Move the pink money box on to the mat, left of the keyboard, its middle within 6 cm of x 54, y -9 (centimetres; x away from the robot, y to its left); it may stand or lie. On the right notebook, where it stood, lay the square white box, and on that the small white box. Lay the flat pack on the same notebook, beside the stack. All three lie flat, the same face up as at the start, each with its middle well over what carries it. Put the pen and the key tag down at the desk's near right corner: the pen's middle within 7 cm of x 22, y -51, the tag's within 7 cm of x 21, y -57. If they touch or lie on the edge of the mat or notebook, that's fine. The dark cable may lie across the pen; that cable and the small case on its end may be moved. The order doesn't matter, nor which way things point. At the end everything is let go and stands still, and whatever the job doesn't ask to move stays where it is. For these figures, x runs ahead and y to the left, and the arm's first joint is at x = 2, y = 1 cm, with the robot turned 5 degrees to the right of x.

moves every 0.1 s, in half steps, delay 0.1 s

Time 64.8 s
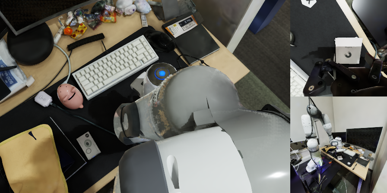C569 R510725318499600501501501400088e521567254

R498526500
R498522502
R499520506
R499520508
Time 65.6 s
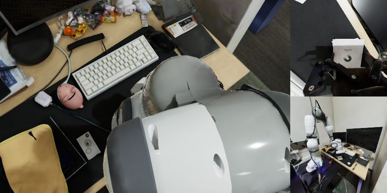C569 R510732317499600501501501400088e517569261

R498502511
R498502511
R497502509
R499502506
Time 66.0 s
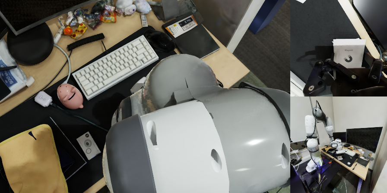C569 R510732317499600501502501400088e517570262

hold
hold
hold
hold
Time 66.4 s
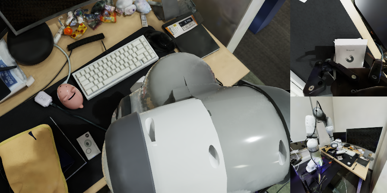C569 R510732318500600501502501400088e517570263

hold
hold
R500498498498500500460
R500498498498500500460
R500498498498500500460
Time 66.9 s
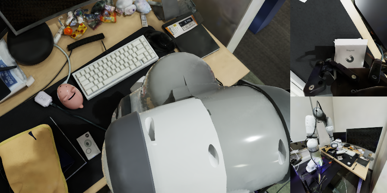C569 R510732318500600501502501400081e517570263

R500498498498500500460
R500498498500500500460
R500498498500500500460
R500484498
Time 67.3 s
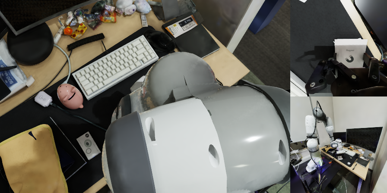C569 R510732318499600500502500400076e517570262

R500468498
R503452504500506500490
R506440511502512500490
R518436534502522502490
R529440552502528500490
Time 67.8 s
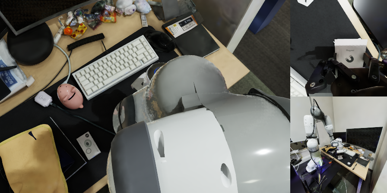C569 R511728319499600499499499400076e519568259

R537446567502532500490
R545462576502534498490
R552476581502534498490
R554488584502534498490
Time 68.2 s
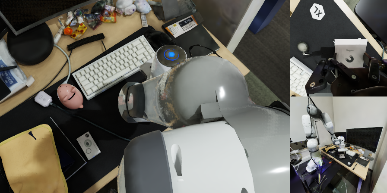C569 R515720328498600500485499401076e522567255

R555498586501534496490
R553508589499536496490
R553512591499536496490
R554514593497536496490
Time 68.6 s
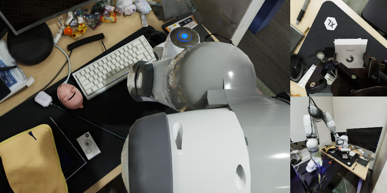C569 R523718340498600501470500405076e522569260

R556516594497536496490
R556516594497536496490
R556516594499538496490
R556516594499538496490
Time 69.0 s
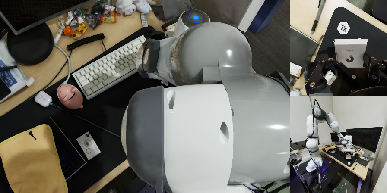C569 R530718353498600501455500411076e522572268

R556516594499536496490
R556516594497536496490
R556516594497536496490
R556518594497536496490
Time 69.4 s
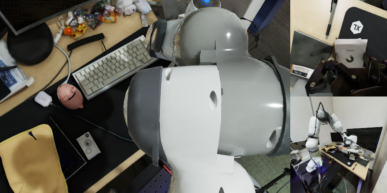C569 R538717366497600501441499420076e522577276

R558520594499536494490
R558522596499536494490
R558524594497536494490
R553532589497536494490
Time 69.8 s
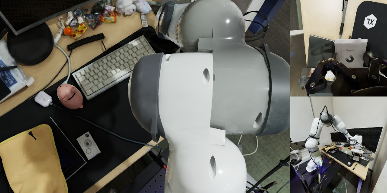C569 R545717378497600502428499430076e523583284

R550540581497534494490
R542544570497530494490
R536544559497524494490
R530538548499520494490
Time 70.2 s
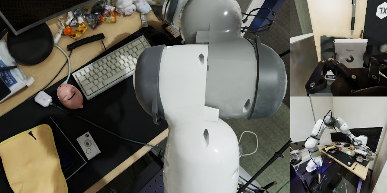C569 R551720389497600501419499441076e524590292

R522530533499516494490
R515532520499512494490
R512534510497508494490
R509536505497506496490
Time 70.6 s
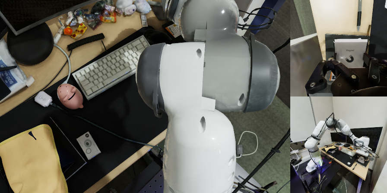C569 R553722393498600501416499446076e524595295

R509538503499506496490
R509538503499506496490
R507538505499504496490
R507534507501504494490
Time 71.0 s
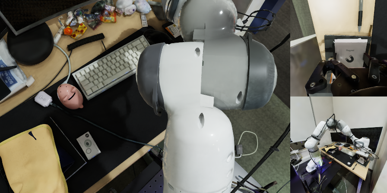C569 R554725393497600500416498447076e524597297

R507528507501504494490
R505524507501504496490
R505520507501504496490
R505518507501504496490
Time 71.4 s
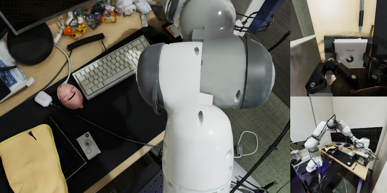C569 R554727393498600500416498447076e524598298

R505518505501504496490
R505518505501504496490
R505514503
R503508504
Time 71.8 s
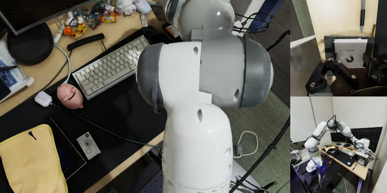C569 R554728394498600500415499448076e524599298

hold
hold
hold
hold
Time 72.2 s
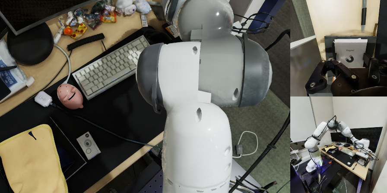C569 R554729394499600501414499448076e524600299

hold
R500500498500498498514
R500498498500498498512
R502498498500500498512
R502498498500500500507
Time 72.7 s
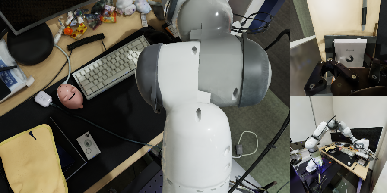C569 R554729394499600501415500448085e524600299

R503498495
R503498495
R503498495
R503498495
R503498495
R503498495
R501498496
hold
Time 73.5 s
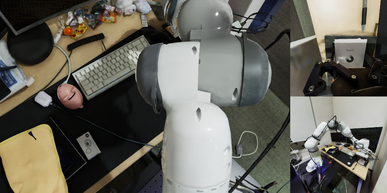C569 R554729394500600501415500448088e524599299

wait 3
R498482498
R498466498
R481434483
R464406465
R442412445
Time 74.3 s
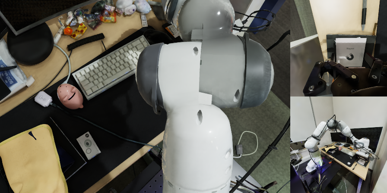C569 R554725395500600502415501448088e524597297

R427428427
R422450418
R423472413
R425484415
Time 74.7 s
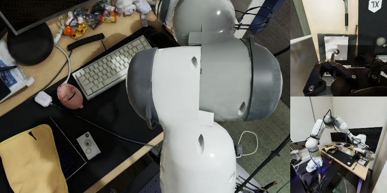C569 R545715387499600502415500447088e520587288

R428488421500502498500
R429490423
R429488426
R432486428
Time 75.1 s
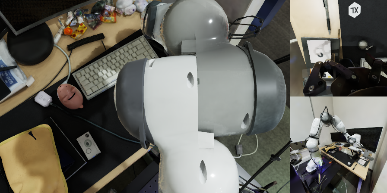C569 R533715376499600500416500446088e517581281

R432484430502502500500
R434484430
R434484432
R432484432
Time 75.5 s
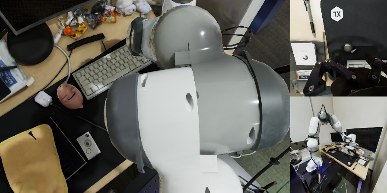C569 R522715366500600500416500446088e516576274

R430484434
R431484436502502500500
R431484436
R429482437
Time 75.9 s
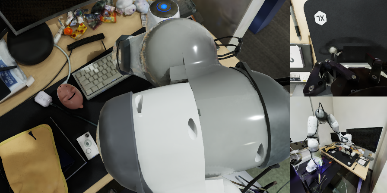C569 R511715355500600500416500445088e515573268

R429482439
R427482439
R428482441
R428482443
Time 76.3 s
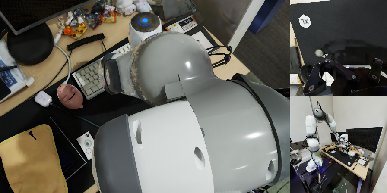C569 R500715345501600499417500445088e514570262

R428484443
R428484443502502502500
R430484445
R430482445
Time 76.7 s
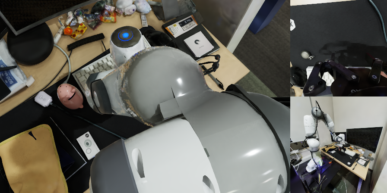C569 R489715335501600499417500444088e514568257

R428482445
R428482445
R428484445
R427484447
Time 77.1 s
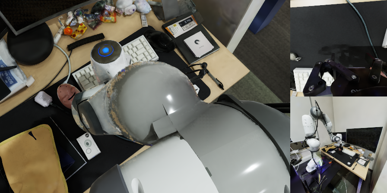C569 R478715325501600499417500444088e514567252

R428484447
R427484449
R427484447
R427486449504502501500
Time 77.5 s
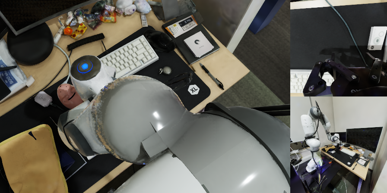C569 R468715315500600499417500444088e513566249

R427492449
R427498449
R432502454
R446502470
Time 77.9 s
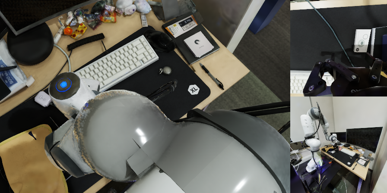C569 R457716305500600500418500443088e511566247

R459514482
R468524493
R473530498
R474532500
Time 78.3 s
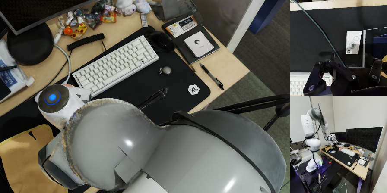C569 R452717299500600501418500443088e509566247

R474528502
R474522504
R475518506
R475516506
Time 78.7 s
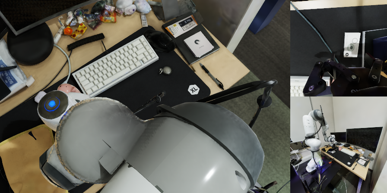C569 R451722297500600501418500443088e506567249

R473516506
R473514508
R476510512
R478506514
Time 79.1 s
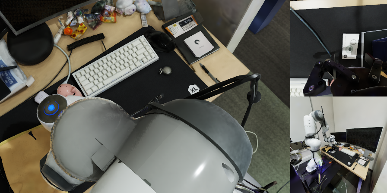C569 R450724296500600501418500443088e504568250

R479502518
R479500518
R479500518
R481500517
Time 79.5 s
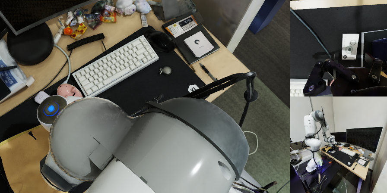C569 R449724296500600501418500443088e503569251

R484500513
R489502508
R496502503
hold
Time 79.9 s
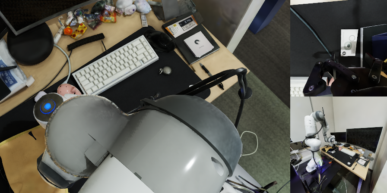C569 R447724298499600502417500444088e502569251

R504498497
R504498497
R504496497
R502496500
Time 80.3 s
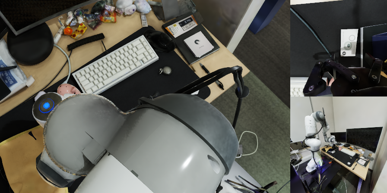C569 R447725298500600501417501445088e501569252

R502496500
R502496500
R502496500
R502496500
R502496500500500500472
R502496500500500500472
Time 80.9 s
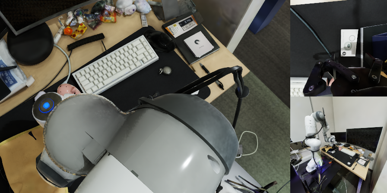C569 R447725298500600501417501445087e501569252

R502496500500500500474
R502496500500500500484
R502498500500500500495
hold
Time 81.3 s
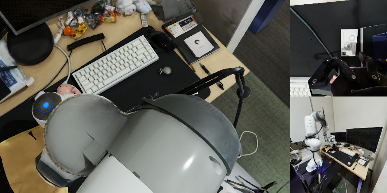C569 R447724298500600501417501445060e501569252

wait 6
R502512500
R502518500
R502524502
R499528504
R497532507
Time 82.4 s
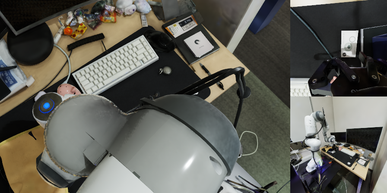C569 R448725297501600500417501445060e501569252

R495534507
R493534509
R493532509
R491526510
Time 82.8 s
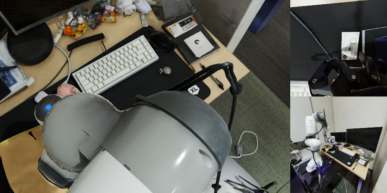C569 R448728297501600500417501444060e500570253

R492520511
R492516511
R490514512
R490512512
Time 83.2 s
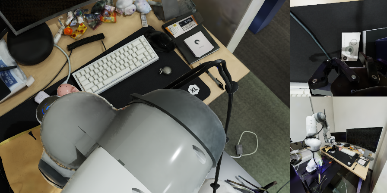C569 R448729297501600500417501444060e498571254

R490512512
R492512511
R495510509
R497506507
